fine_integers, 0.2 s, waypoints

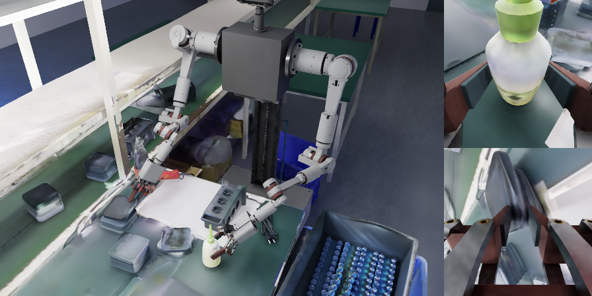R 605 -277 74, 55 -32 -77, -66 39 -64, 22. L 682 142 66, 55 -60 -58, -73 -68 1, 61. Camera 1499 621 1166, -73 -39 -56, -47 88 0
60487,-27738,7424,-13271,23170,-8387,2222,68248,14195,6632,23011,-9895,11807,6062

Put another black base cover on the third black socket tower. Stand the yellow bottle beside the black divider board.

60738,-27776,8467,-13344,23094,-8359,331,68337,14191,7811,22999,-9892,11835,4508
